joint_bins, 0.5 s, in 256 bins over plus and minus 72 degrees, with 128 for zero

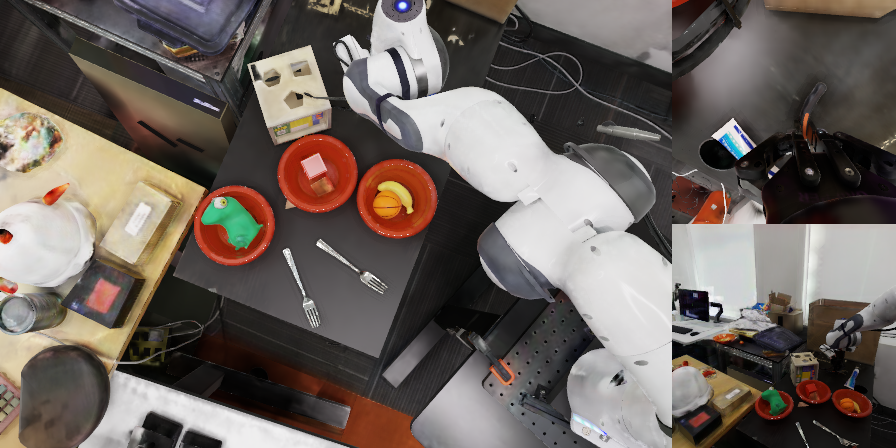R joints -7 86 -20 -53 27 136 88, 692 -235 29, 0 0 -100, 89 -46 0, 15. Camera 482 174 1144, 7 -8 -99, -75 -67 1

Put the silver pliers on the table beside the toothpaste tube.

128 127 128 127 128 129 128 1
